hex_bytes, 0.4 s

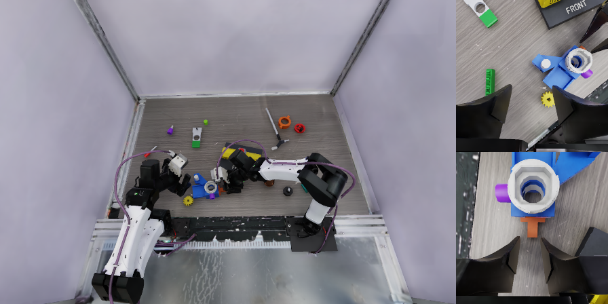R -33 924 328, -69 71 -14, -19 1 98, 38. L -217 837 341, 48 64 60, 78 1 -63, 75. Camera 956, -3 87 49, 100 3 0

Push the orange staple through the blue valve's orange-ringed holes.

7EF7F08878097FE8049298008008008008008002B1
